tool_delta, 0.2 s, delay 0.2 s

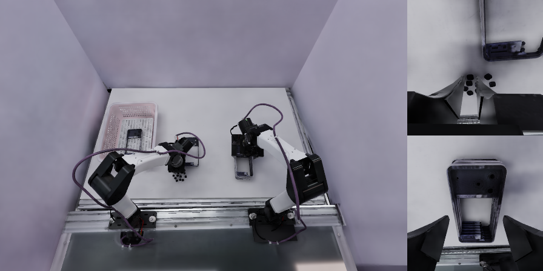R 203 888 430, 1 97 26, 100 0 -4, 91. L -119 945 373, 2 97 26, 100 0 -8, 21. Camera 961, 0 85 52, 100 -1 0

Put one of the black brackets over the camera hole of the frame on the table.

R500500500500500500501 L499500506500500501479
